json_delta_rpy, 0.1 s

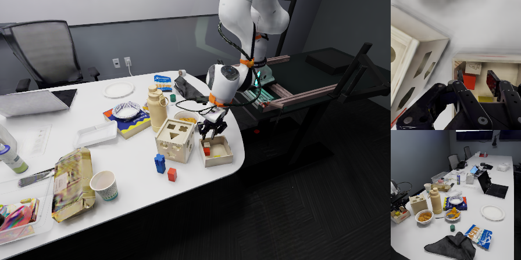R 420 317 90, 14 -12 -98, -97 16 -16, 40. Camera 710 888 732, -27 -68 -68, -93 36 0

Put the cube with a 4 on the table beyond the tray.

{"arm": {"position": {"x": 0.5, "y": 0.1, "z": -2.6}, "rotation": {"roll": -0.1, "pitch": -0.1, "yaw": 0.0}, "grip": 0.45}}
